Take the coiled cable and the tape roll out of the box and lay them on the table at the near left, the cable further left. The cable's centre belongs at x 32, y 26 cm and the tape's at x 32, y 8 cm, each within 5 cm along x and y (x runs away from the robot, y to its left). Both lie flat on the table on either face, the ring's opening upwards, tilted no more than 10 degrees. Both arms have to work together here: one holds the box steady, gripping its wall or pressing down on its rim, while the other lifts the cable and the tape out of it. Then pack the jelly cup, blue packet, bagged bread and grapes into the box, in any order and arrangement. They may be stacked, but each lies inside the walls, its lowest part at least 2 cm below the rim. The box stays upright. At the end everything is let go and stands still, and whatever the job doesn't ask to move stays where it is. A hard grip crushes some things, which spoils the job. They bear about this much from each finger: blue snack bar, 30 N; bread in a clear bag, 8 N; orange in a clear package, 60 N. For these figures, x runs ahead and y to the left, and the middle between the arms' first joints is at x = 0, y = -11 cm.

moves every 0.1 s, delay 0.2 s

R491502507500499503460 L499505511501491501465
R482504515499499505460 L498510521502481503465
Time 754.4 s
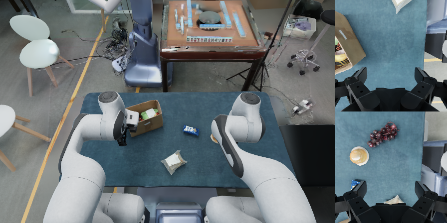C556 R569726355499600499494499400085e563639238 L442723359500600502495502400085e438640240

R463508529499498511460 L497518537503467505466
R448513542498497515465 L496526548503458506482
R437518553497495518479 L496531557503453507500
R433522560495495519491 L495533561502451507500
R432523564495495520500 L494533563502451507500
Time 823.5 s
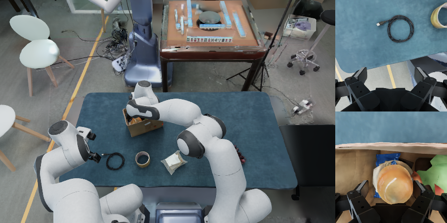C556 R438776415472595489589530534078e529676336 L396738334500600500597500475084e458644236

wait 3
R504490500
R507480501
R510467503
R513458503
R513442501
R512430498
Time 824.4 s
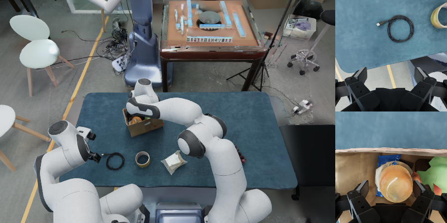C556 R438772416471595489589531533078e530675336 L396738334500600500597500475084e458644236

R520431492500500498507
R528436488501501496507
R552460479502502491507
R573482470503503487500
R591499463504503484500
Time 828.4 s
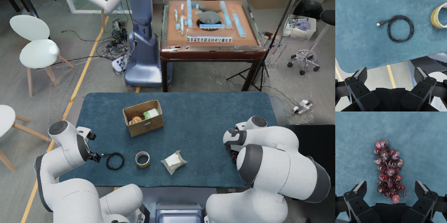C556 R599779362501600499596499527085e571633287 L396738334500600500597500475084e458644236

R497497501
R497497501
R498497501
R498497501
R499498500
hold
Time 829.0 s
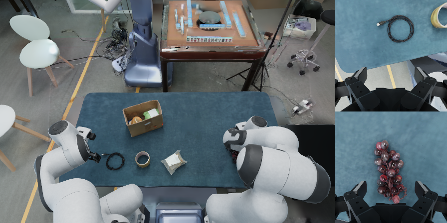C556 R599779362501600500596499527085e571633287 L396738334500600500597500475084e458644236

hold
R500500498
R500500498
R500509499
R500518500499499500500
R500526501
R501533503500498500500
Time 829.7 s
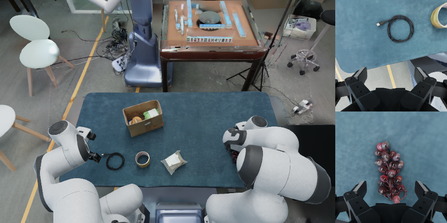C556 R598778362500600500596500527085e571633287 L396738334500600500597500475084e458644236

R503538504
R504540505
R504538505
R502535506
R501526508
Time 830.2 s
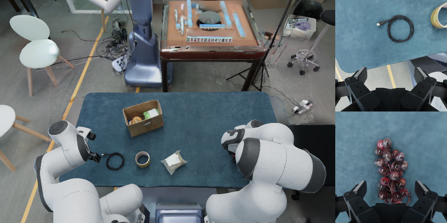C556 R598786361499600501596501528085e572635294 L396738334500600500597500475084e458644236

R501519510
R502512511
R503509511
R503508511
R502509510
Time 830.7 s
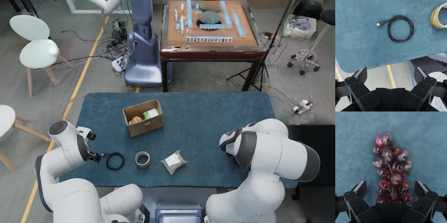C556 R598792360499600500596501528085e572637301 L396738334500600500597500475084e458644236

R502509509
R503508506
R503506503
R503503501
hold
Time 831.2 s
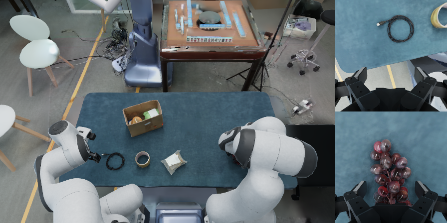C556 R598794363500600500596500529085e573638303 L396738334500600500597500475084e458644236

R500497499
R499496499
R499496499
R499496499
R499496499
R499496499
R499496499
R499496499
R499497498
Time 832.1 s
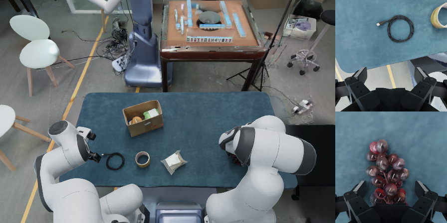C556 R599795363500600500596500528085e573639305 L396738334500600500597500475084e458644236

R498498497
R498500496
R498501495
R498501496
R499500497
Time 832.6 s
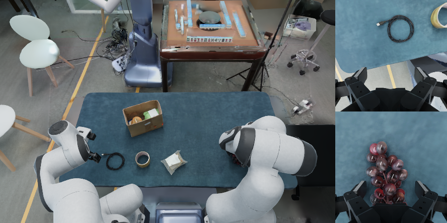C556 R599794364500600501596500528085e573639304 L396738334500600500597500475084e458644236

hold
hold
hold
hold
R500500500499500500460
R500500500499500500460
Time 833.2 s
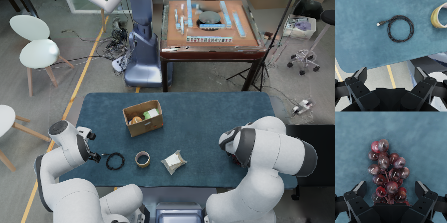C556 R598794363500600500596500528085e573638304 L396738334500600500597500475084e458644236

R500500501500500499460
R501499501500500499460
R501499501500500499460
R501500501500500499460
R501500501500500499460
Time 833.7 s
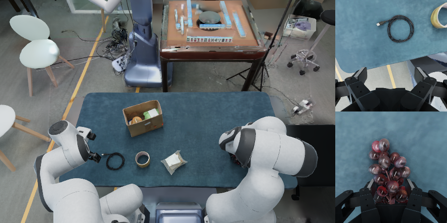C556 R598794363500600500596500529051e573638304 L396738334500600500597500475084e458644236

R501500500500501499460
R500487501
R500474501
R490460504500499500490
R481450508501497501490
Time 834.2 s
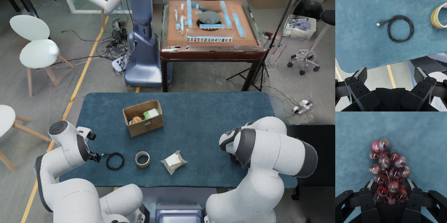C556 R599793363501600500596499529051e573638302 L396738334500600500597500475084e458644236

R458450517501493501490
R440454524501490501490
R426460529501487501490
R420465533500486500490
R420468536500485500490
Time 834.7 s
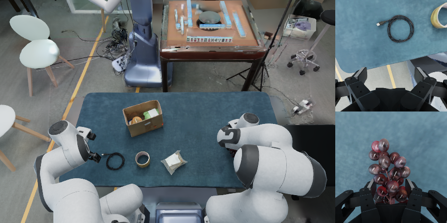C556 R587777368500600500593500535051e569633288 L396738334500600500597500475084e458644236

R422469538500485500490
R423469539499486500490
R423469539499486500490
R421469539499486501490
R420471540499486501490
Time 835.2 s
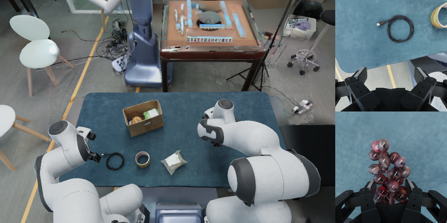C556 R558764379501600501585498553051e563632284 L396738334500600500597500475084e458644236

R418475541498486501490
R417478543497486501490
R415482544497486501490
R414486546497485501490
R413492546497485501490
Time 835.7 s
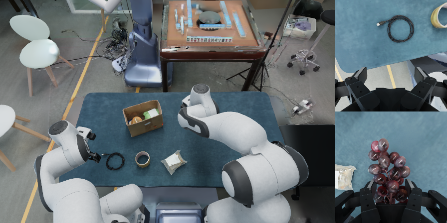C556 R530749391502600503573497568051e559633288 L396738334500600500597500475084e458644236

R412497547497485501490
R410505547497485501490
R408510547496485501490
R407515547496485501490
R406518547497485501490
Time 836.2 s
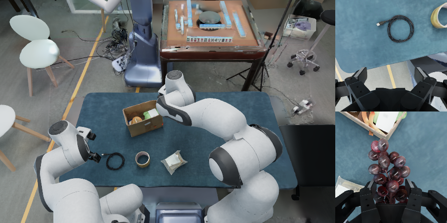C556 R500742405501600503559497581050e551639303 L396738334500600500597500475084e458644236

R413518545497487501490
R421517541497488502490
R437515534497491502490
R451512528497492502490
R469510520497494502490
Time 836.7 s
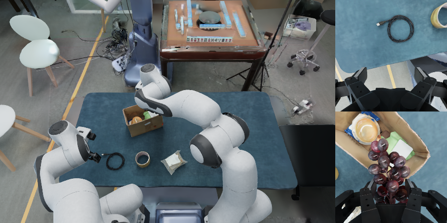C556 R472744418503600503545497589050e539653321 L396738334500600500597500475084e458644236

R481508513497496503490
R488507508497496503490
R491506505497496503490
R492506503497496503490
R492507503497496503490
